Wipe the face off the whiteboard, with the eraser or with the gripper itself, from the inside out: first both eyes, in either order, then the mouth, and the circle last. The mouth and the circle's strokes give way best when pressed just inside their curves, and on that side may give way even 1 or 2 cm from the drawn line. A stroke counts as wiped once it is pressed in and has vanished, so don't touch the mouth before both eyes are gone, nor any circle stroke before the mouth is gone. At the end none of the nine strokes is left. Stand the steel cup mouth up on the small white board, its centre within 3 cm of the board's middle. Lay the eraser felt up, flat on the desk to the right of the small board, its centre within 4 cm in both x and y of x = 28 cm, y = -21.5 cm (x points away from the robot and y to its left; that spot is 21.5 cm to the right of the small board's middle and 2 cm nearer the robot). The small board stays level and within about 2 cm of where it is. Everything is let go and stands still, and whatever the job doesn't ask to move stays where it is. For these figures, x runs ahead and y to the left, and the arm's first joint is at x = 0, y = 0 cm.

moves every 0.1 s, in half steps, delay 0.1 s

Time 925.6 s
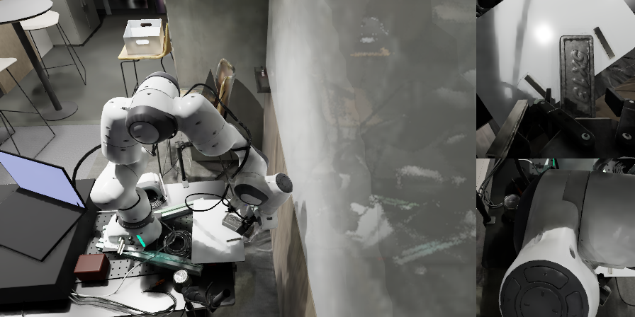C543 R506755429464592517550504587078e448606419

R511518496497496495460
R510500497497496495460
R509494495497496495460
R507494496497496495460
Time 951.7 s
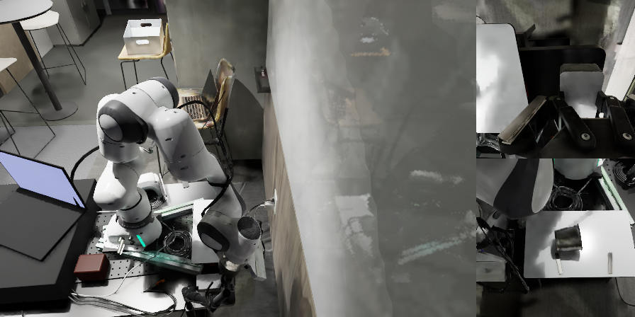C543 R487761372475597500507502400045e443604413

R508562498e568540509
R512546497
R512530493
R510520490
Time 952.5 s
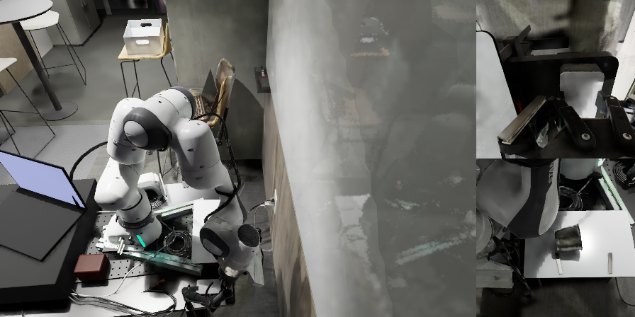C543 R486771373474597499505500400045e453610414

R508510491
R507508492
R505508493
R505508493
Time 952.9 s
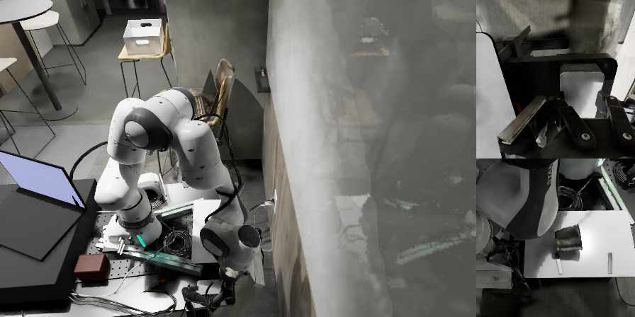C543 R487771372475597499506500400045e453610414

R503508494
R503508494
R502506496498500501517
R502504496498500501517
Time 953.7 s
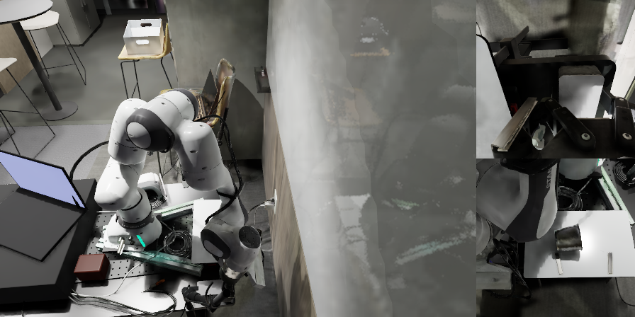C543 R487772371475597498506500400062e454611414

R500420507500498500500
R496382514501494502500e395434521
R490368536499476505508e367424521
R486368556500462507508
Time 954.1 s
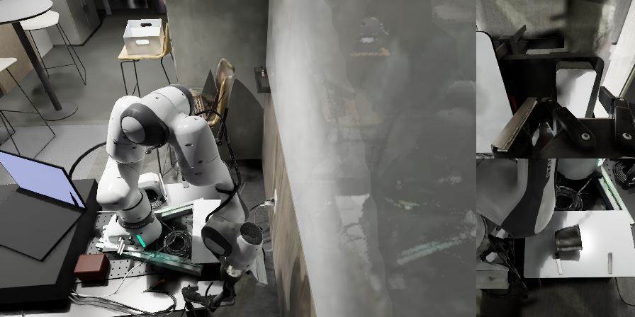C543 R488765369474596495511498401063e450608416

R477392585496442509512
R467412595494428510505
R462426598493418511510
R462432598493416511505
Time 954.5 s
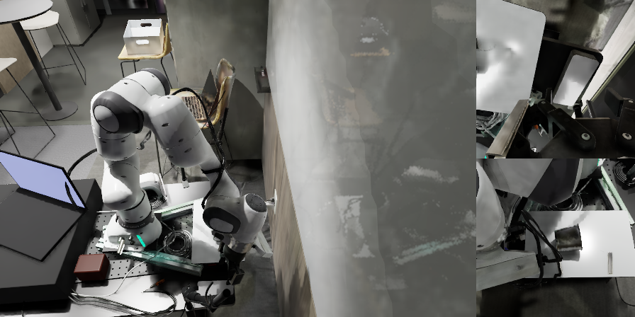C543 R490750377473595483541496409077e434600419

R464432594493414511511
R467432591491412512506
R468432588491408512507
R468434585491406512500
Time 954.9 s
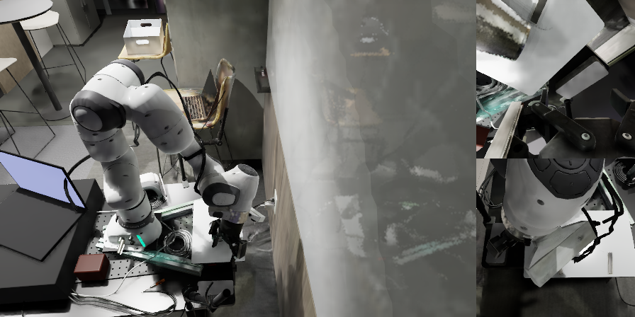C543 R488743391477592468577496436087e421596418

R468446592490406510500
R468458597488406511500
R466472601487408510500
R467482600487410510500
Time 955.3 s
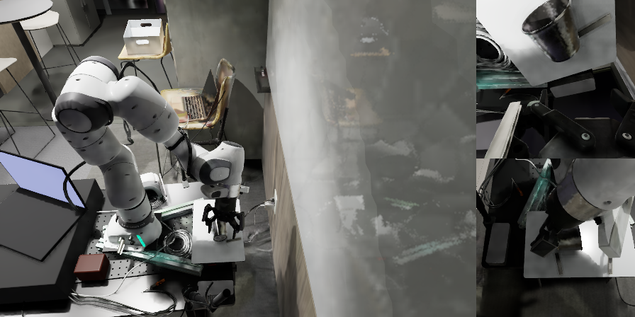C543 R486738406490589456598500478089e410595417

R471486577488428507500
R476488555490444506500
R483486523492464502500
R490486503494480501500
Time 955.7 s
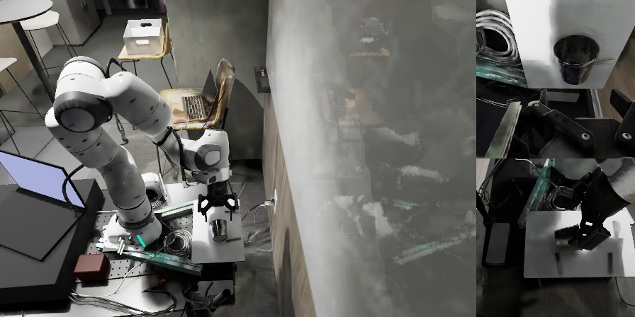C543 R483738420502588452599505513089e406595417

R492484491495490499500
R493486488496494498500
R493486488495494496500
R493486488495494496500
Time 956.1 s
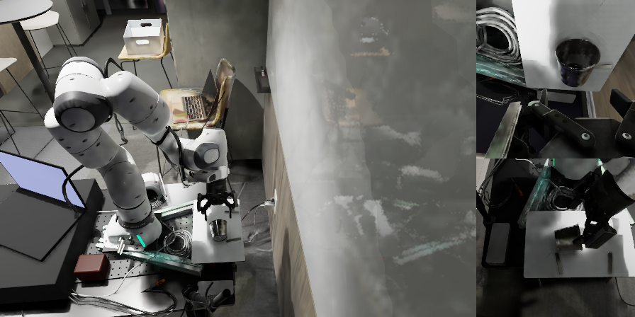C543 R483738421503587451598506518089e405595417

R493486488496496498500
R493490492
R497494495
hold
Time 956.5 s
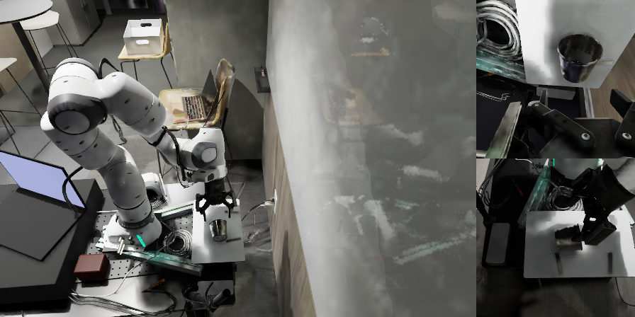C543 R482736420505587450598505520089e402595415

hold
hold
hold
hold
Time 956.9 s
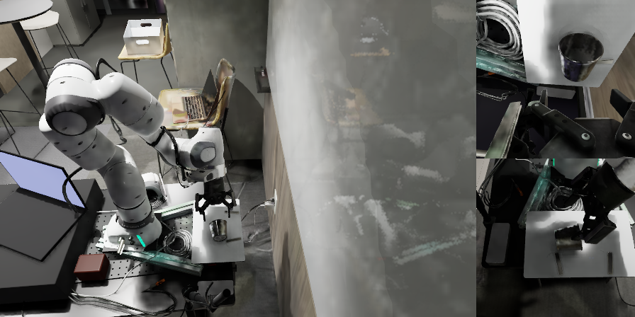C543 R482736420506587450598505520089e401596414

hold
hold
hold
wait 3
R504500502
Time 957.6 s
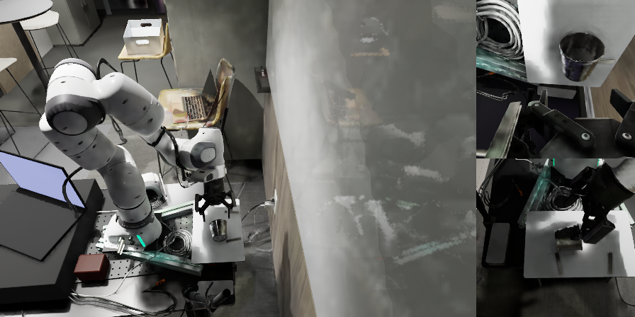C543 R482736419505586450598506520089e401596415

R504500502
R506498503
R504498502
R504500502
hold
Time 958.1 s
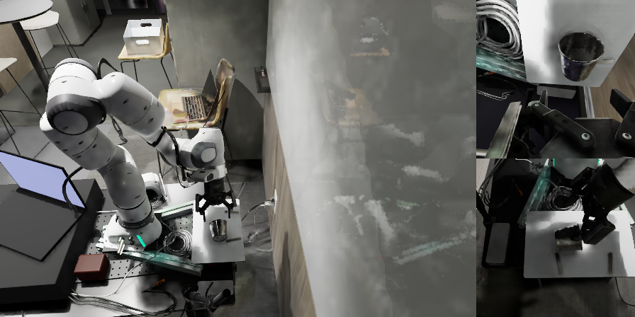C543 R482736420505586450598505520089e402595415

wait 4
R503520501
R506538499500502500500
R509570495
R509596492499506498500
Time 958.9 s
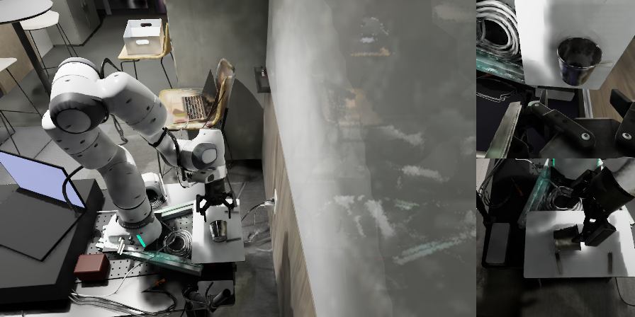C543 R483738420506587451598505521089e405595417

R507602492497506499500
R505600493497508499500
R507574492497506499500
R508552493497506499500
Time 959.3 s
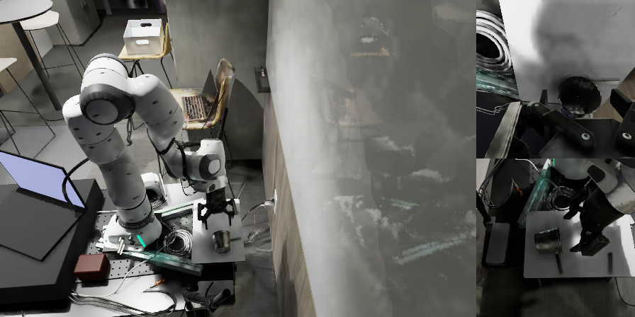C543 R483751420505587451598506521089e419596425

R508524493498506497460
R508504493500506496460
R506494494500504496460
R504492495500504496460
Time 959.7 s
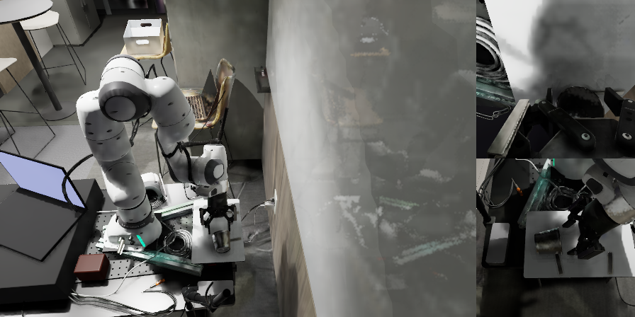C543 R483756420504586450598507520071e427598429

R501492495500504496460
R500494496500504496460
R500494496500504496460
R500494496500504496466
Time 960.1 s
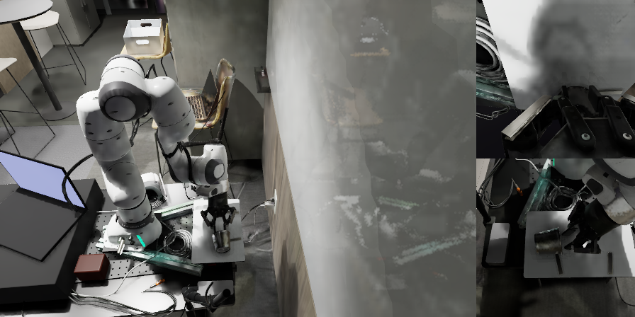C543 R484756420504586450598507520030e427598429

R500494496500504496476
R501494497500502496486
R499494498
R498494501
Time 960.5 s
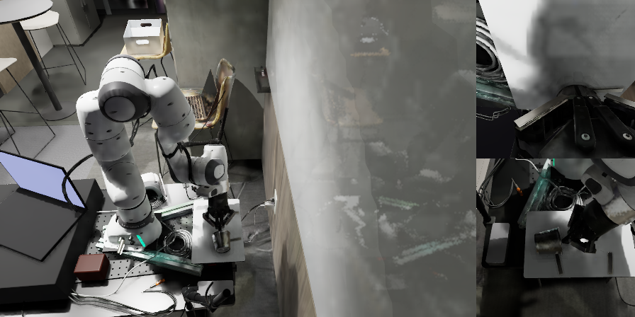C543 R484755419504586450598506519000e427598429

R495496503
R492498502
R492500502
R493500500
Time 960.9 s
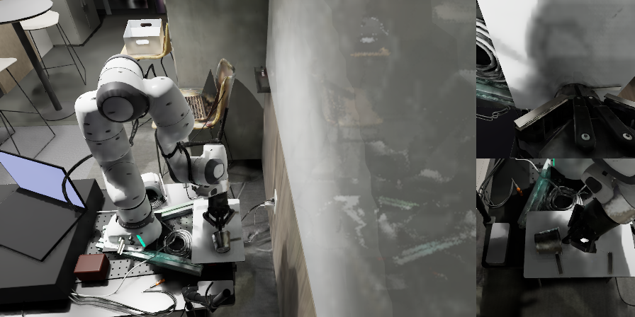C543 R484755419505586450598505518000e426597428

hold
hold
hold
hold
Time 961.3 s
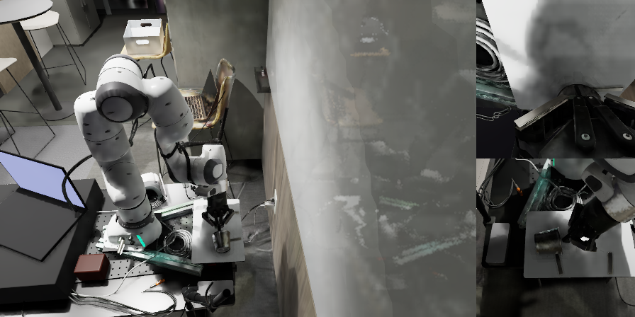C543 R483755419505586450598505519000e426597428

hold
R502498499500500500540
R503498498500498500540
R504496500500496500540
R504496500500496500540
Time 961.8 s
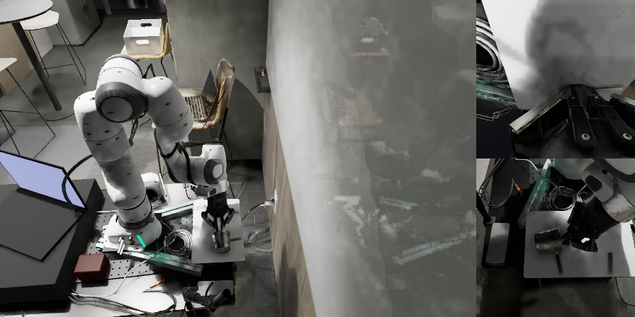C543 R484755419506586450598505519018e426597428

R503496501501494502540
R502496499501494502540
R500496500501494502540
R500496500499494503538
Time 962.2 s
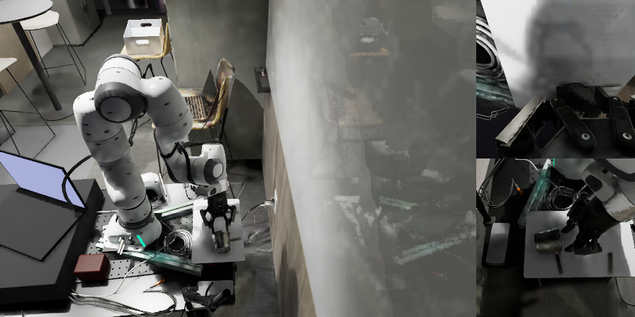C543 R484754419507586450598504520051e425597427

R500496500499494503528
R500498500499494503519
R500498500499496503509
hold
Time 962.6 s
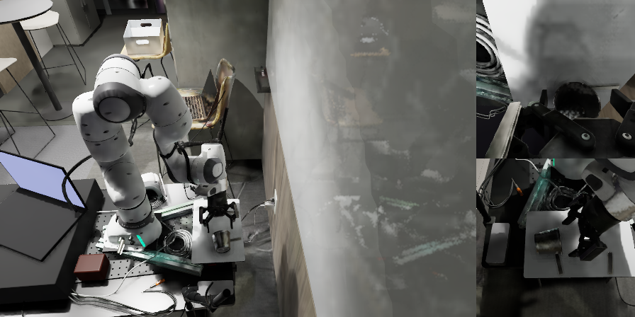C543 R484754419507586450598504521089e425597427

hold
hold
hold
hold
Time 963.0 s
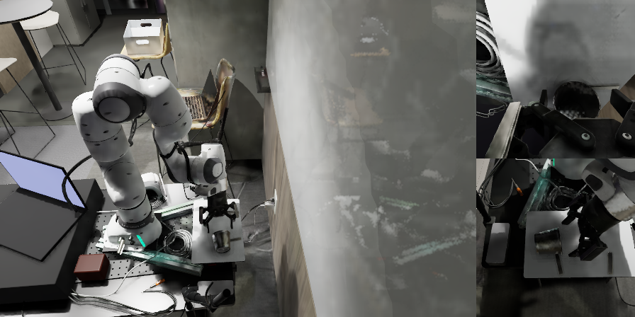C543 R484754419508586450597505523089e425597427

hold
R502504480501504502500
R507506459501508502500
R514506432500510500500
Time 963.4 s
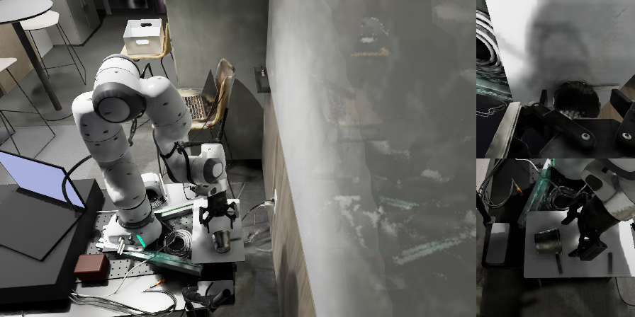C543 R484754419507586450597505523089e425597427

R521506412502508499500
R522506425
R522508446
R518510478503500498460
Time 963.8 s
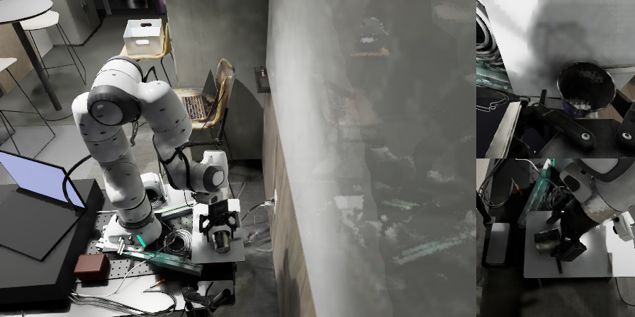C543 R485753407504585448598506518089e425597424

R513510499503498498460
R513510506503498498460
R513510506503498498460
R513510506503498498460
